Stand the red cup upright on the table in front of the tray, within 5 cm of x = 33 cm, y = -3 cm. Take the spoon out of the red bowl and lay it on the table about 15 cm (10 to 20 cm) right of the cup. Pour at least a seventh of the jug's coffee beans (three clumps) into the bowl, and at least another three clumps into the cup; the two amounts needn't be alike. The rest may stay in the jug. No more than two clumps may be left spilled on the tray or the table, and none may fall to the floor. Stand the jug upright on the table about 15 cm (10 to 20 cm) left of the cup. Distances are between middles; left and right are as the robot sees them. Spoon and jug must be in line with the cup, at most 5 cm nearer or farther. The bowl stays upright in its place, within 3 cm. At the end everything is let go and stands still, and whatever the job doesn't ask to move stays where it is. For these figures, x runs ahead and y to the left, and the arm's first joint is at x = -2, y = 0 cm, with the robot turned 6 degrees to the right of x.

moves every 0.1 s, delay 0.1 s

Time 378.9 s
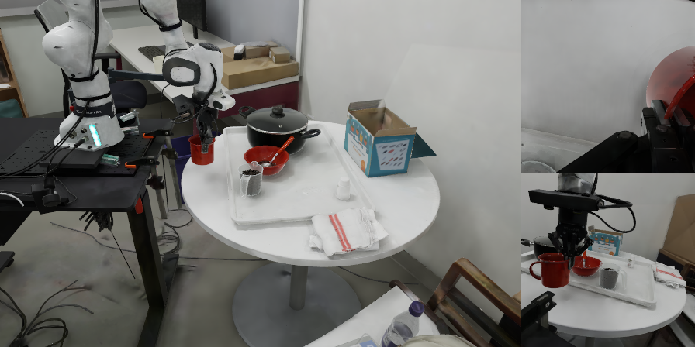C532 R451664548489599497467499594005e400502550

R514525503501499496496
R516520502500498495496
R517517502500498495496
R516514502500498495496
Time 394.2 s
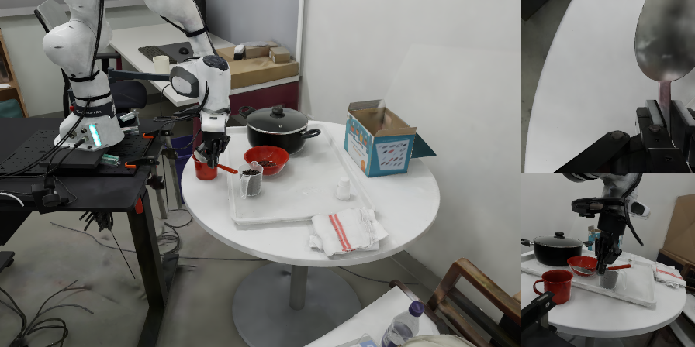C532 R459665527491599510568499573012e406505546

R480531488505523505490
R487534492504519504490
R495540496503516503490
R504541498503513501490
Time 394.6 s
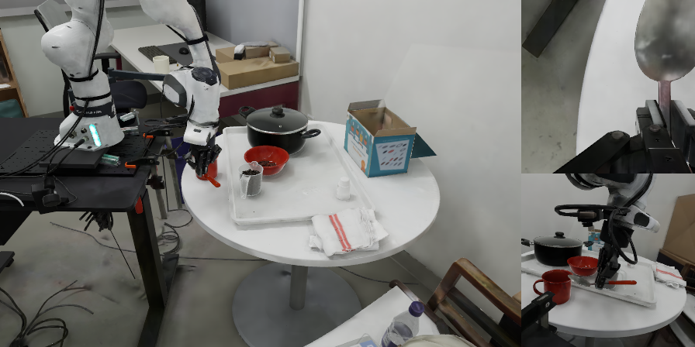C532 R450671523488598516582501557012e408508542

R509540500502511500490
R510534499502508500490
R510530498502506500490
R511525498502505499490
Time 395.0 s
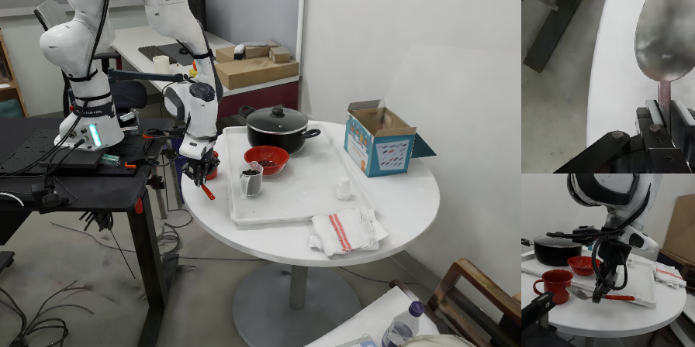C532 R449681523488598518587502549012e415514538

R511521498501504499490
R511518499501503498490
R510517499
R510516500
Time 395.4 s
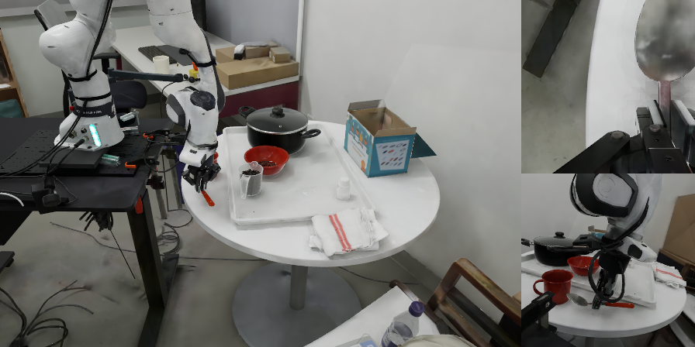C532 R449685523488598519589502546012e418518536

R509516499
R509515499
R509512499
R509509499
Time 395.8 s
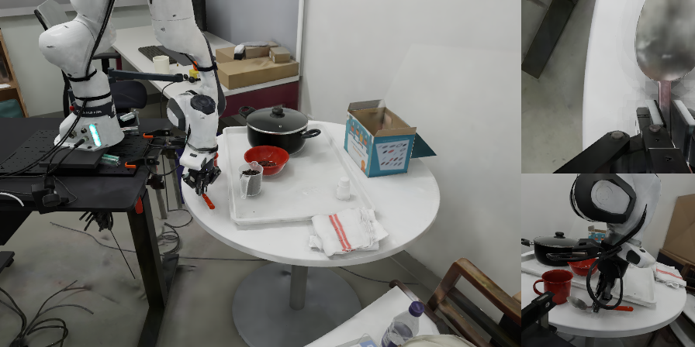C532 R449688523489598519589501546012e420521534

R509507499
R509505499
R507505499
R505504499
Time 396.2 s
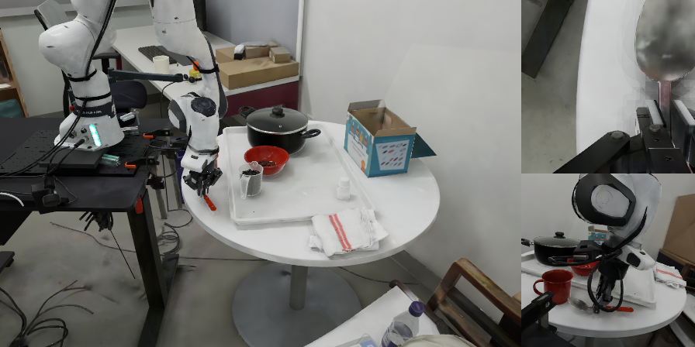C532 R451690523490598519589500545012e421522534

R502503500
hold
hold
hold
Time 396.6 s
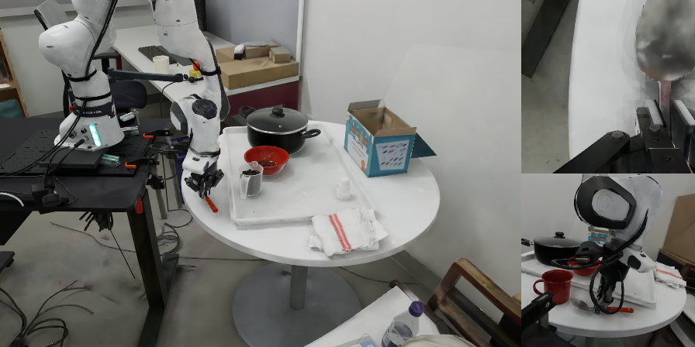C532 R452691523490598520589500545012e422523534

R499498500
R499498500
R499498500
R499498500
R499498500
R499498500
R499498500
R499498500
R499498500
R499498500
R499498500
R499498500
R499498500
R499498500
R499498501
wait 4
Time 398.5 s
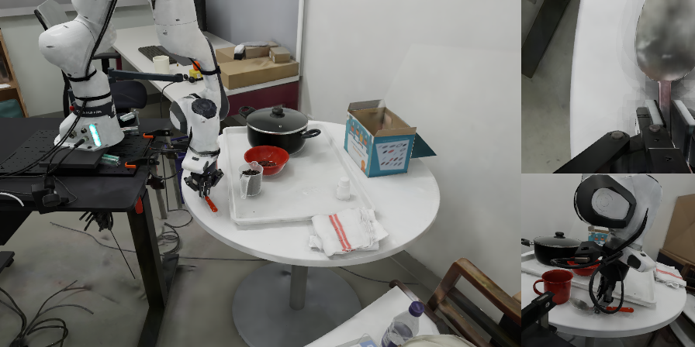C532 R451690523490598520589500545012e421523534

hold
hold
R501501500500500501524
R501500500500500501524
R501500500500500501523
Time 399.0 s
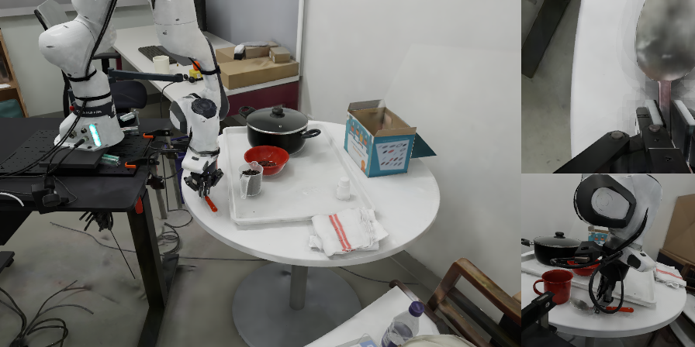C532 R451690523490598520589500545017e421523534

R501500500500500501514
R502489498500499500505
R503479496
R502468496500491499500
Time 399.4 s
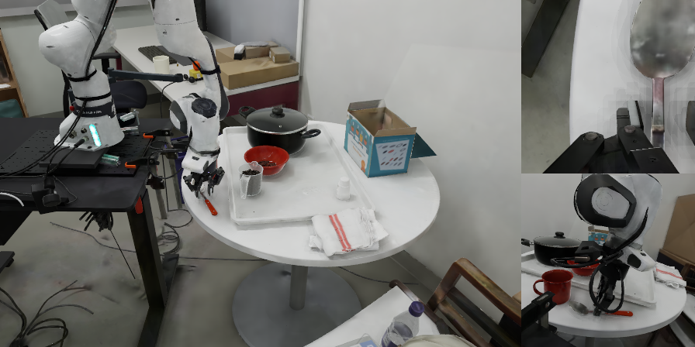C532 R452690522491598519589499545035e421522534

R499460496501484497500
R496459499501478496500
R493462500501475495500
R492465501501473495500
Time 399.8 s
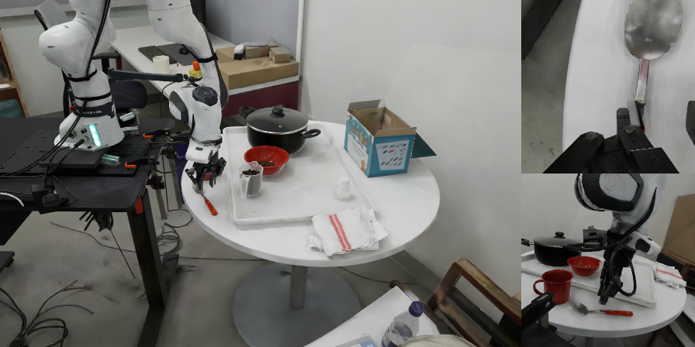C532 R454680521492598518582496557035e415515536

R491468501501472495500
R492469500502472495500
R492470499502472495500
R494470499502472495500
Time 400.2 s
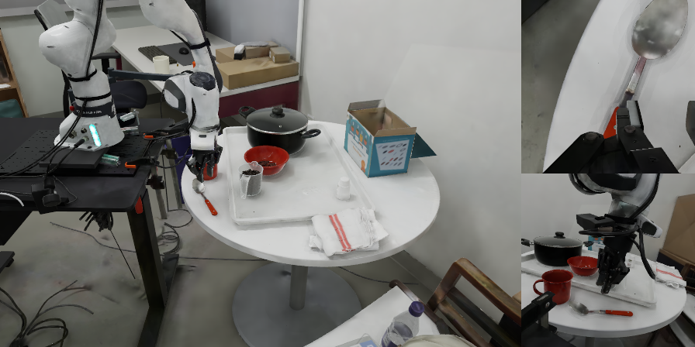C532 R454672522493598516563492577035e408509539

R496471500502472494500
R499473500502472494500
R500475500501472494500
R502477500501472494500
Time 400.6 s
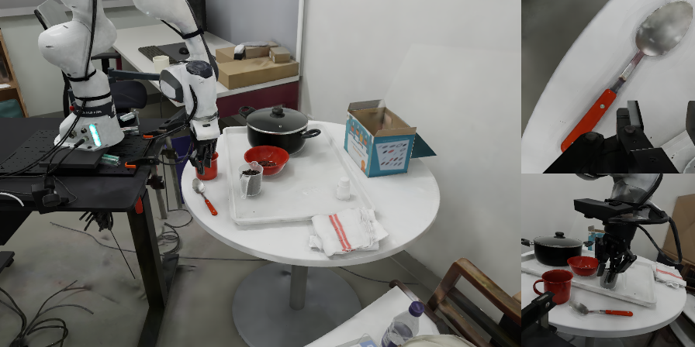C532 R454664521495599516540487591035e401504540

R503479499501472494500
R505481499501472494500
R507482498501472494500
R509484498501471494500
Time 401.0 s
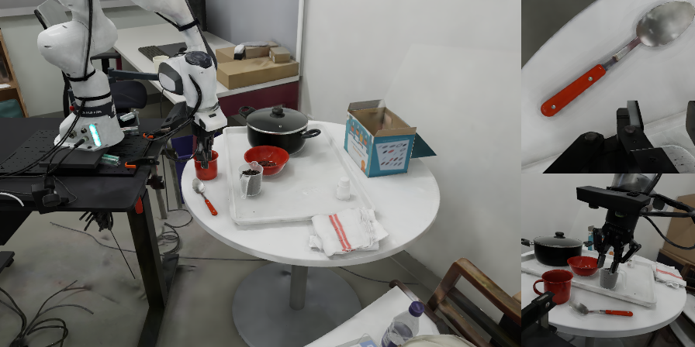C532 R457658522498599515513485598035e397501541

R511486497501471494500
R514488496501471494500
R518490495501472494500
R521492495502472494500
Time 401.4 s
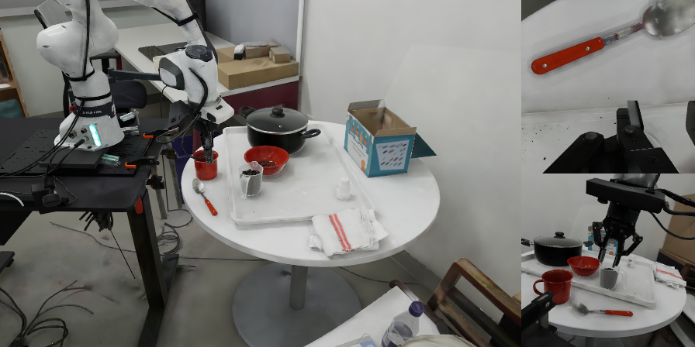C532 R460655522500599515485485598035e394500542

R523493494502472494500
R524495494502472494500
R526497494502472494500
R527499495502472495500
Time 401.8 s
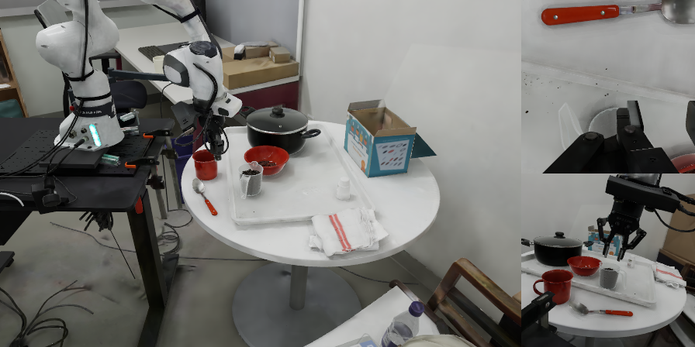C532 R465652521503599516458487590035e394500541

R528501495502472495500
R528502495502472495500
R528503494502472494500
R528504494502471494500
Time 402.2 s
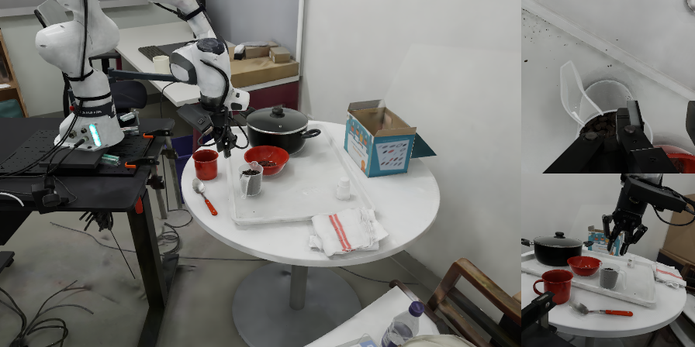C532 R471649521504598517435490575035e395501540

R528504494502471494500
R528504494502472495500
R527504494502474495500
R523505494502480496500
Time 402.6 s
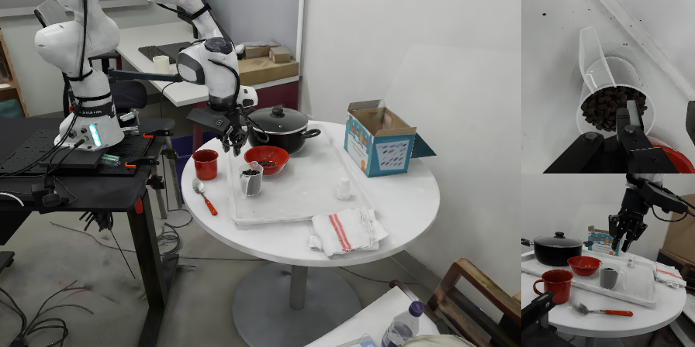C532 R478648520506598519417494555035e397502538

R520505495502482497500
R518505495502484498500
R517505495502485498500
R517505495502487498500
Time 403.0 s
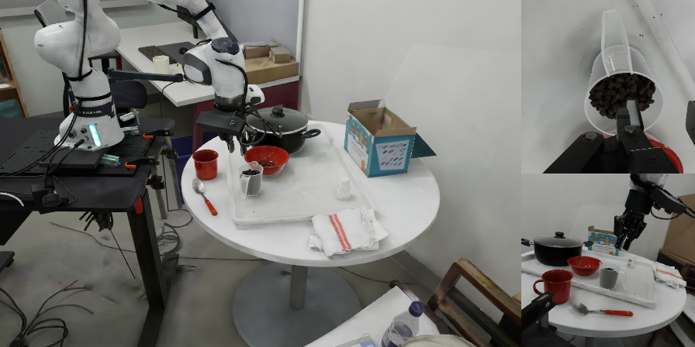C532 R482648520506598520408497540035e399504536

R516505495502487497500
R516505496502487497500
R513505496502490498500
R510506497502493499500
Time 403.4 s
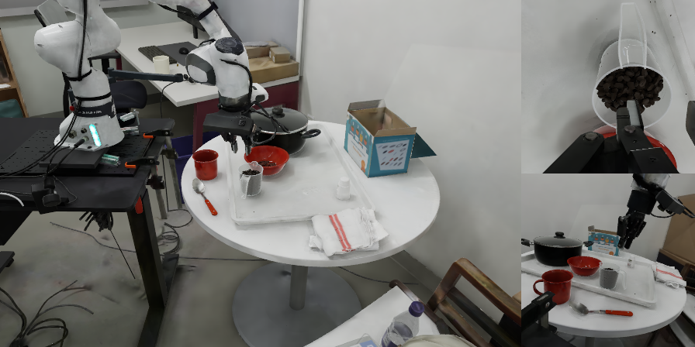C532 R485647519507597521405500530035e399505535

R508506497502496500500
R507506497501497501500
R507506497501497501500
R507506497
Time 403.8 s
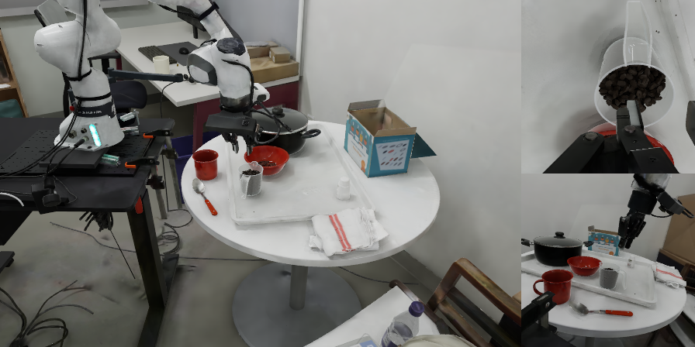C532 R486647519506597522404500526035e400505534

R506506497
R504505497
R502503498
hold
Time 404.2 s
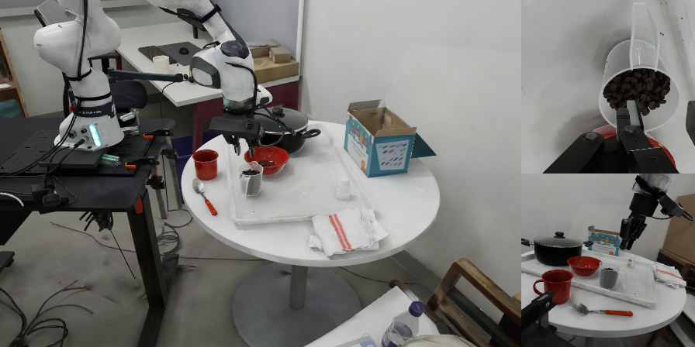C532 R487649519505597523403499525035e401507532

hold
R499498502
R499498501
R498498501
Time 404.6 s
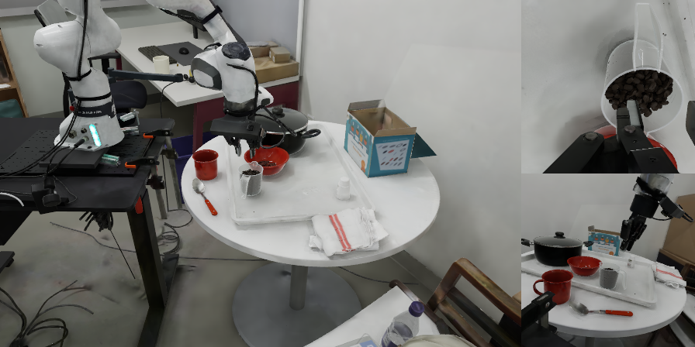C532 R488649519505597523403499525035e402507532

R498498500
R498498500
R498498500
R498498500
R498498500
R498498500
R498498500
R498499500
R498499500
R497500501
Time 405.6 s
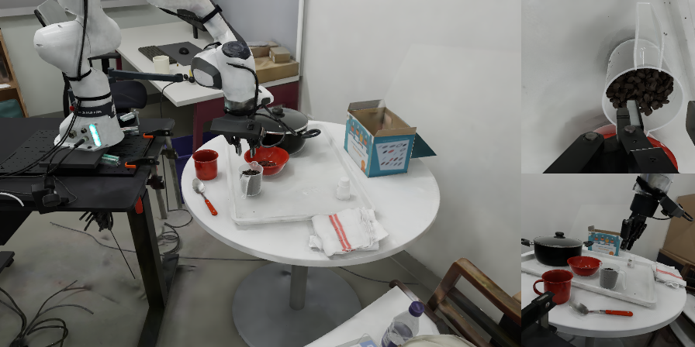C532 R488649519505597523403500524035e402507532

R498500501
hold
hold
hold
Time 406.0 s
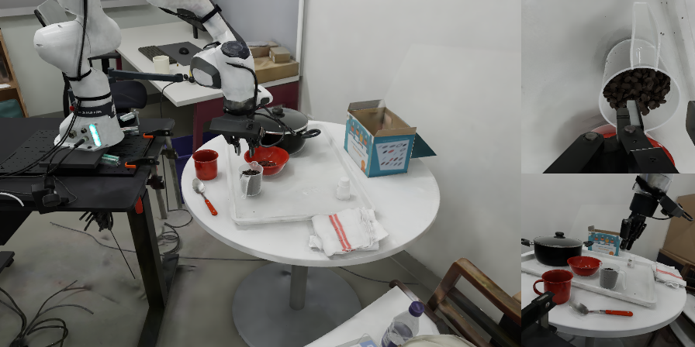C532 R487649519505597523403499524035e401507532

hold
R500510498504501499513
R500519496508502497513
R499533493513502496510
R501544491517503495500
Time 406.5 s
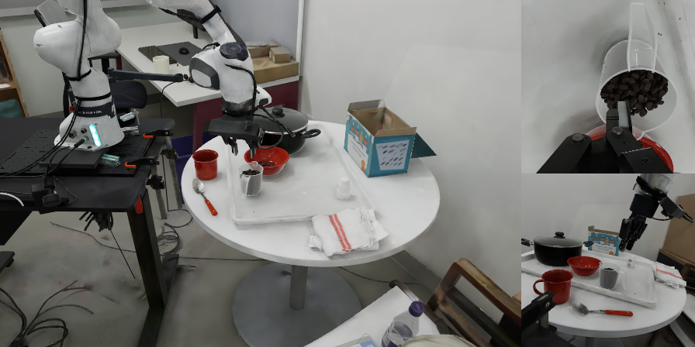C532 R486650518505597525403499525048e402508531

R505546492517502495500
R511545494514502495500
R516539498511502495500
R519533502508502495500
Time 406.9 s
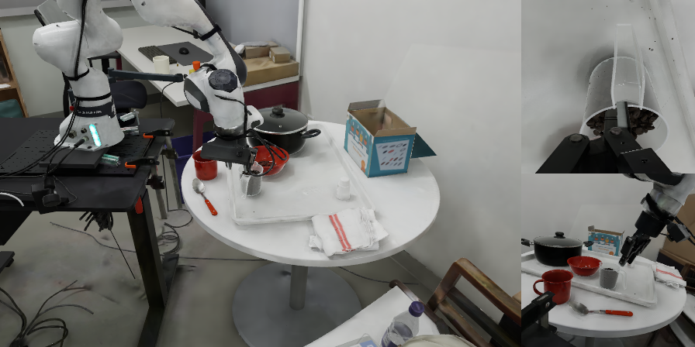C532 R482661515507593536403497526049e404514522

R519526503506502495500
R519522502504502495500
R517519500503502496500
R516518499502502496500
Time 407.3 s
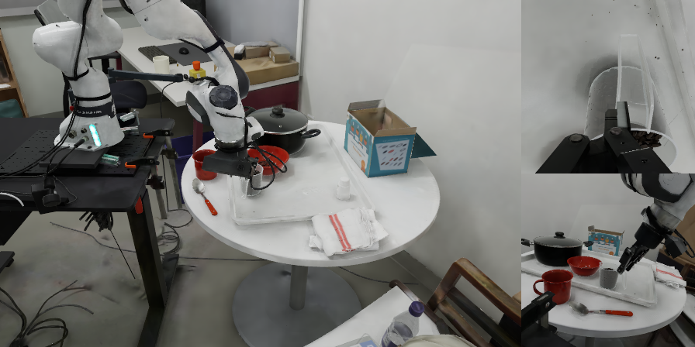C532 R483667516507591540403497525049e407519517

R515518498502502496500
R514518498502502496500
R514519498502502496500
R513516498502502496500
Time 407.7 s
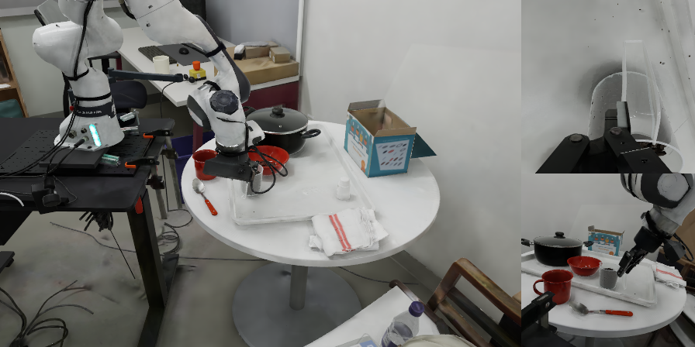C532 R483670516508591541403497525049e408521516

R513513498502502496500
R513511498501502496500
R513509498501502497500
R512508498501502497500
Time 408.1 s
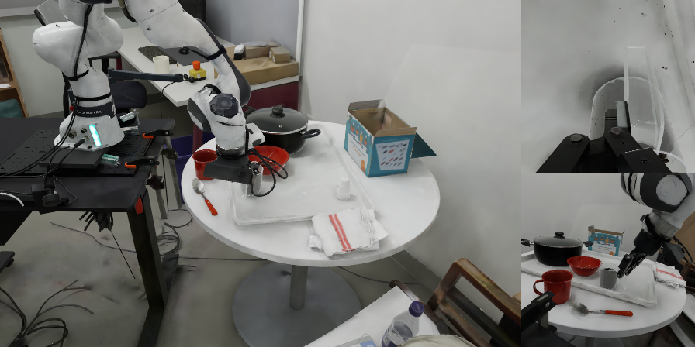C532 R483672516508591541403497525049e409522515

R512508498501502497500
R511508499502502497500
R508506500502502498500
R504504500
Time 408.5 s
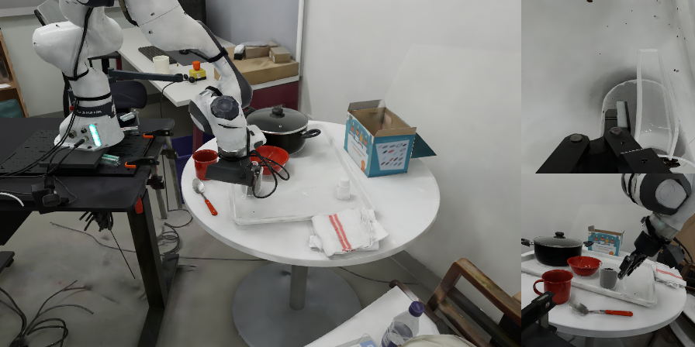C532 R486673516510590541404499527049e409524514

hold
hold
R500497501
R499497501
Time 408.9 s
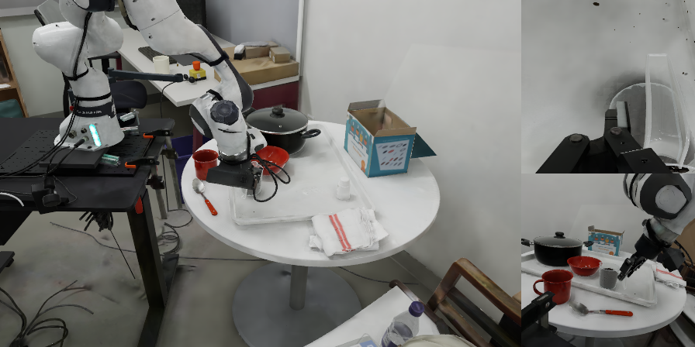C532 R487674515512590542404499528049e410526512

R499497501
R498498500
R498498500
R498498500
R498498500
R498498500
R498498500
R498498500
R497498500
R497499500
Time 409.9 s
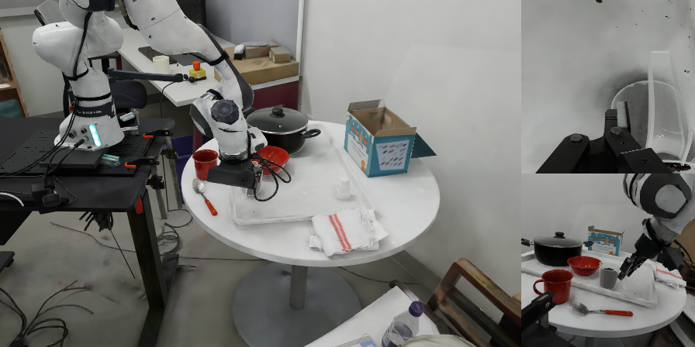C532 R487674516512590542404500528049e410526512

R497499501
R497500501
R497500501
hold
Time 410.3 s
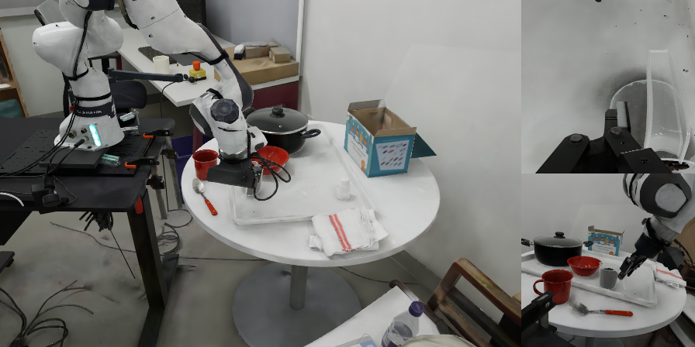C532 R487674516512590542404500527049e409525513

R499500500500500500460
R500500499500500500460
R500500499500500500460
R500500499500500500465
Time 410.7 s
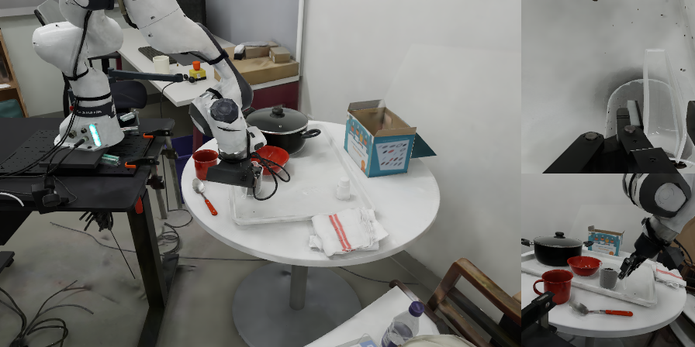C532 R486674516511590542404499527031e409525513

R500500499500500500474
R500500499500500500476
R500500499500500500476
R500500499500500500476
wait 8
R500489500499500500490
R500479500
R501460504494500501490
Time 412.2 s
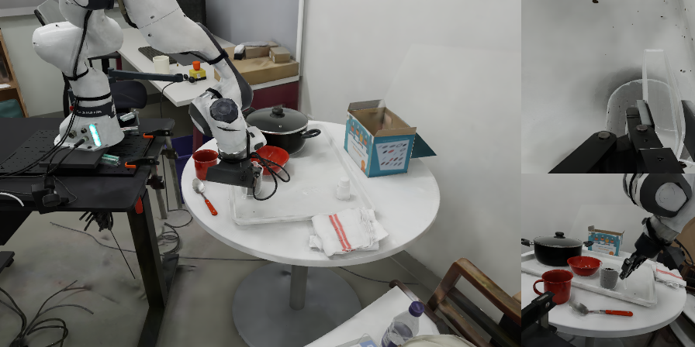C532 R486673515512590542404500528024e409524513

R501445509491501501490
R503445519485503502490
R504450528479504502490
R504463532474505502490
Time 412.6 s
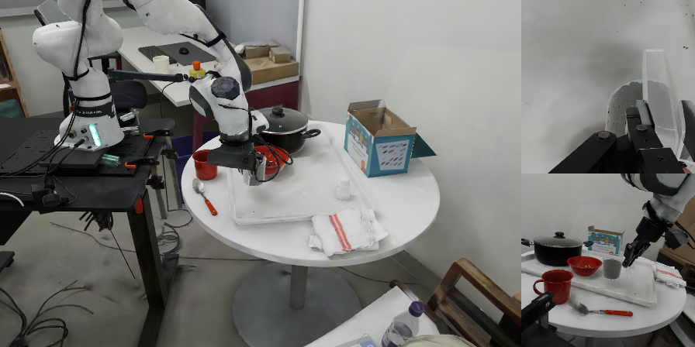C532 R489661516513593534405502530024e406516521

R504473533472506501490
R504479532472507500490
R505481530472507499490
R507481527474507498490
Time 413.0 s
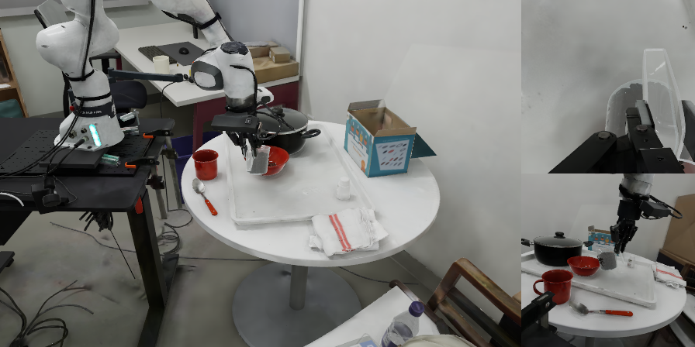C532 R491653525511599508406508533024e405507539

R509482525476506497490
R508485520482505496490
R508488516485504497490
R506491512487503498490
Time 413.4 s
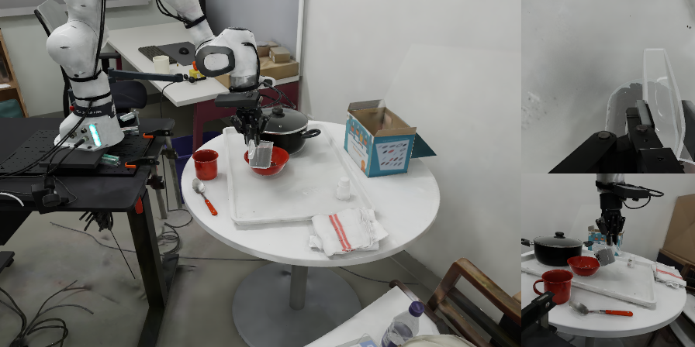C532 R493648533512598484408517536024e405504553

R504493509488503499490
R505493508489502499490
R507493507490502499490
R508493506491501499490
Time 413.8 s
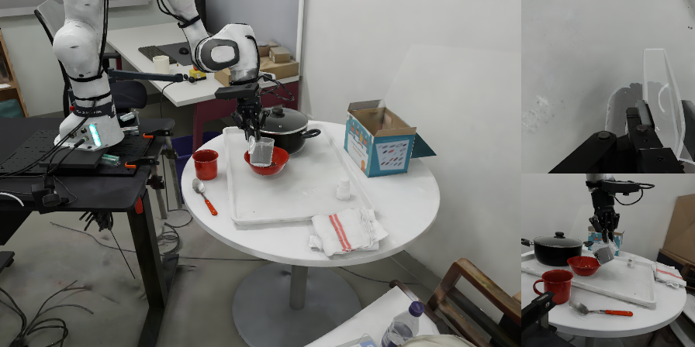C532 R493646536512596474410522537024e404503557

R508493506491501500490
R509493506490501500490
R508494505492500499490
R508495503494500499490
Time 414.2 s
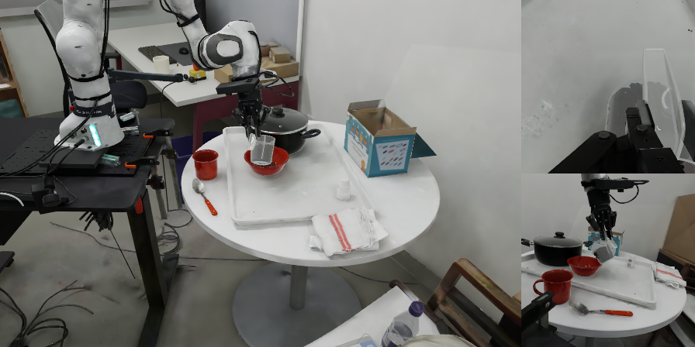C532 R494645538511594468410524538024e404503560

R507497501495499499490
R506498498496499499490
R506498498496499499490
R506499499497499499490
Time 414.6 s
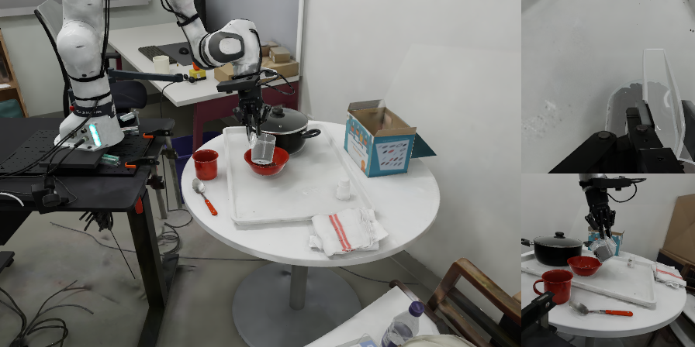C532 R494644539512593466411525538024e404503561

R505499501
R504500501
R503501501
R502502500
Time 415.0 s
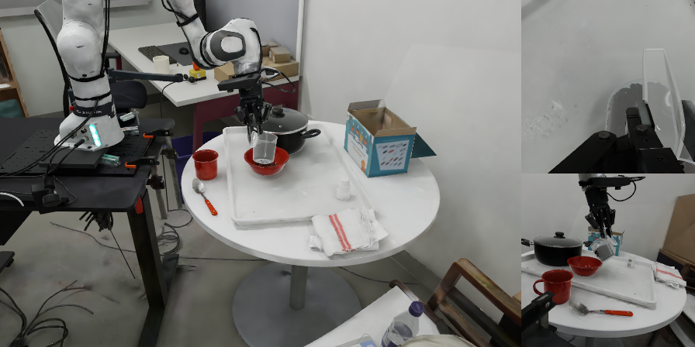C532 R495643539513592464411527536024e404503561

R501503499
R501503499
R500503499
R501502500
hold
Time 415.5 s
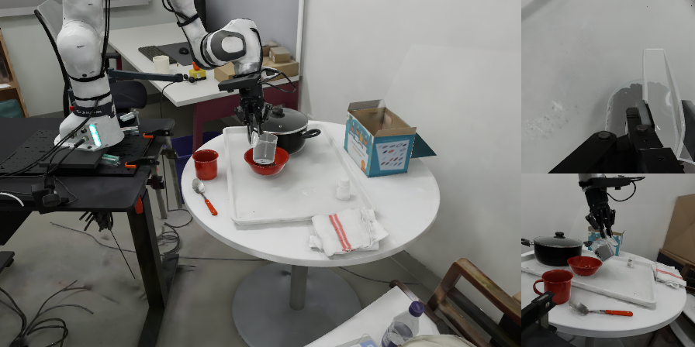C532 R495643539513592463411527536024e404503561

hold
hold
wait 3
R498501503497503500490
R495502505494505499490
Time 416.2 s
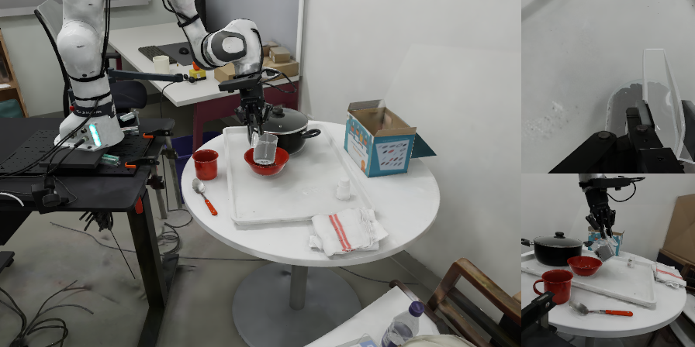C532 R496644539513592463411527536024e404503562

R492503509489510499490
R489504512485514499490
R488505514482517498490
R489505514480518498490
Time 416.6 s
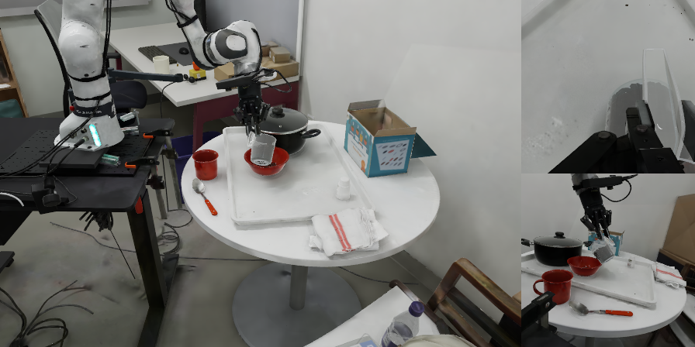C532 R493644541509588453415532542024e405504566

R492505513477516498490
R494505513476514498490
R499506513474510499490
R502507514472507500490
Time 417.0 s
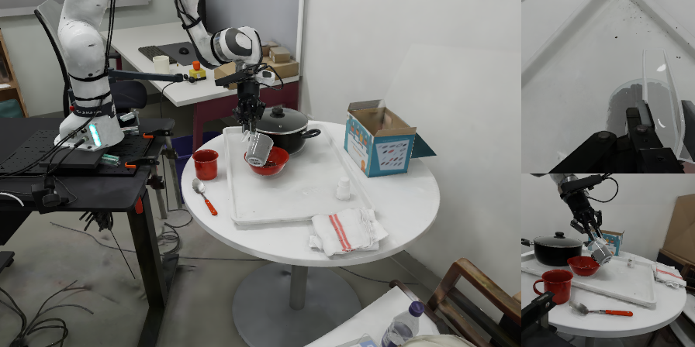C532 R489645546502576435423543548024e409508575

R505507515472505501490
R506507516472503503490
R507507516473502504490
R507507515474502506490
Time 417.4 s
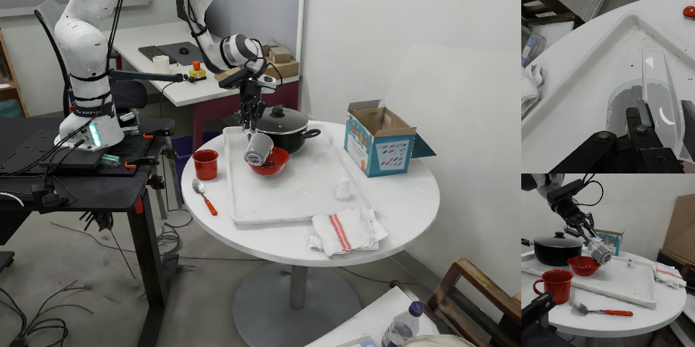C532 R489646551498556417425555538024e414518588

R507506515476502507490
R507506515477502508490
R507506511485502513490
R507506508492503518490
